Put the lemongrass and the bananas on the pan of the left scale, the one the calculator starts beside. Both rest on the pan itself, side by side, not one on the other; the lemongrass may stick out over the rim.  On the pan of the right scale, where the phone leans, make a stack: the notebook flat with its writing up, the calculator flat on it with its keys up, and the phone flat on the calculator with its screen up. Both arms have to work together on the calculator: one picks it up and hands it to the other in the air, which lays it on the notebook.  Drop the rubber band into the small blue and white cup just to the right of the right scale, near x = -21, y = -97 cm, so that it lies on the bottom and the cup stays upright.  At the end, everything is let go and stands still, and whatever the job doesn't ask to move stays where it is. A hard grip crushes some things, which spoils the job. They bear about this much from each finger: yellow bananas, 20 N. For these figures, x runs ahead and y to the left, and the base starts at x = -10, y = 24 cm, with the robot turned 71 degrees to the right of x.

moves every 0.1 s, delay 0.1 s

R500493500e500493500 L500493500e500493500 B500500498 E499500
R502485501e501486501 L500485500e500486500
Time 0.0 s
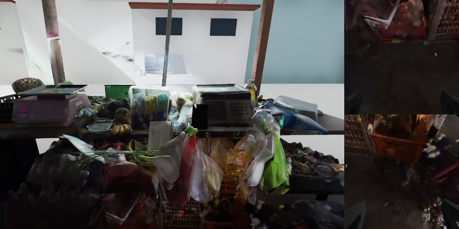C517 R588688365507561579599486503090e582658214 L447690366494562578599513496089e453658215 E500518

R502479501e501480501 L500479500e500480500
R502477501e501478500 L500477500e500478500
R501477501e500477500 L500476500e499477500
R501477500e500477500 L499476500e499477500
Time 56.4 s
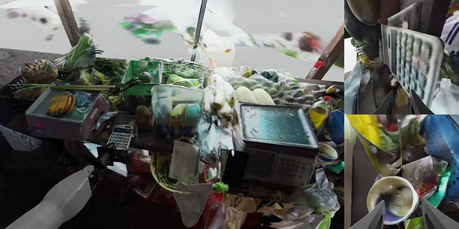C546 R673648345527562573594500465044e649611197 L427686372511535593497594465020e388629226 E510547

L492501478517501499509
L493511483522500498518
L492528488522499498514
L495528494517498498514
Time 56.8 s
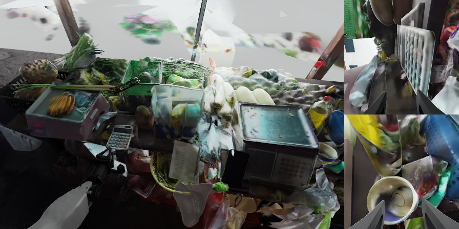C546 R673648345527562574594500465044e649611197 L425695363513506599499600494042e395634220 E510547

L498516502514498498508
L496496508510499500500
L492490510504498501500
L492488506
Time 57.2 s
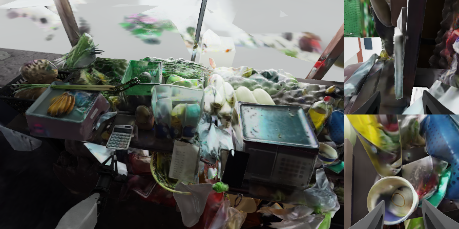C546 R673648345527562573594500465044e649611197 L427698364513496599502600503048e402639221 E510547

L493490504
L493491504
L492491504
L494492503
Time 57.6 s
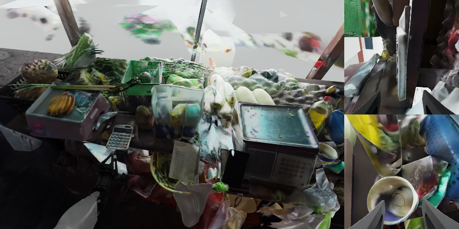C546 R673648345527562573594500465044e649611197 L426697364513496599501600504048e402639222 E510547

L496494502
L499497501
L500497501
L500498500
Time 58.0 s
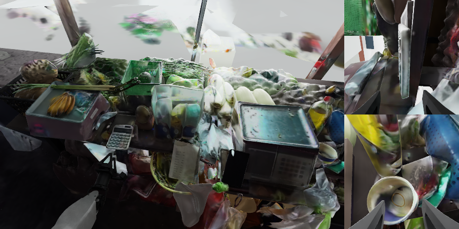C546 R673648345527562573594500465044e649611197 L425696365512495599501600504048e403639223 E510547

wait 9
L503498506
L507498512500499500500
L510496519501498500495
L513496523501497500495
L512498522500498499495
L508498520
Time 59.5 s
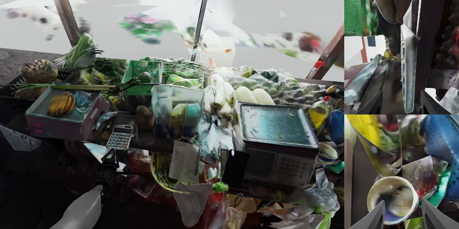C546 R673648345527562573594500465044e649611197 L428695373509494599500600506043e406641228 E510547

L504498519
L502498518
L503499515
L504500511
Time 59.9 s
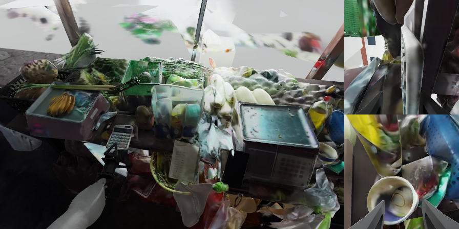C546 R673648345527562573594500465044e649611197 L428694380508494599500600506042e409642233 E510547

L504501505499500500491
L503501501499500500491
L503500499500501500482
L503499499500501500482
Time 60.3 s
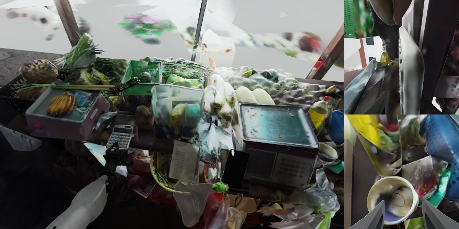C546 R673648345527562573594500465044e649611197 L429695382508495600500600505025e410642235 E510547

L502498499500501500483
L501498500500500500488
L500499500500500500493
L500498500500500500493
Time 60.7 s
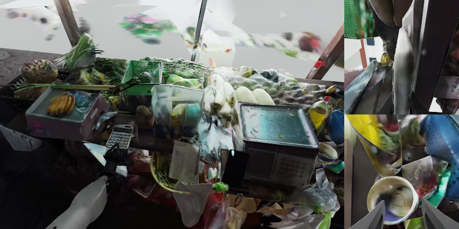C546 R673648345527562573594500465044e649611197 L429695381508495600500600505016e410642234 E510547

L500494497500500500493
L500489494
L501483489
L498478486501501500490
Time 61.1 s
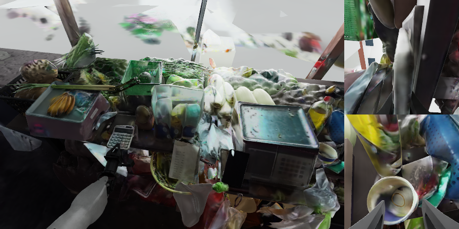C546 R673648345527562573594500465044e649611197 L431694379509497600501600503016e407641231 E510547

L501472479502504500490
L505471473501505500490
L510470468501507500490
L512471466501508500490
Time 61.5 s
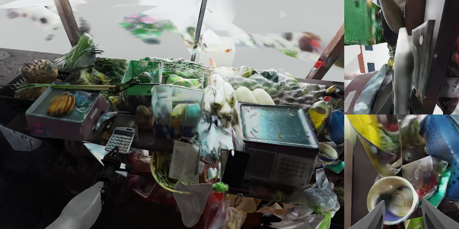C546 R673648345527562573594500465044e649611197 L435684366517497598501600503016e398636221 E510547

L509476472501506500490
L505481479501504500490
L502486491
L500490498
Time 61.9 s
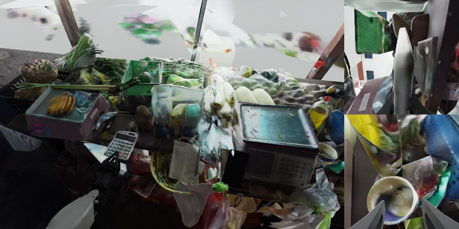C546 R673648345527562573594500465044e649611197 L437680358523498597501600502016e393632215 E510547

L498491503
L499491503
L499491503
L498491503
L499492503
L499494502
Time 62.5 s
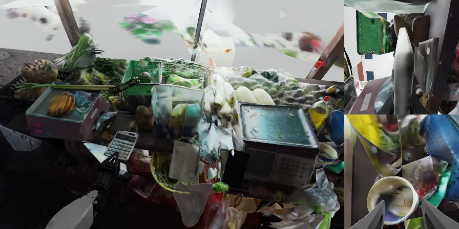C546 R673648345527562573594500465044e649611197 L437679359523497597501600503016e392632215 E510547

L500496501
L500497500
L500498500
hold
L500498500
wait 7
R495495490501498498500 L505491495500502500490
R490492484502497496500 L505491495
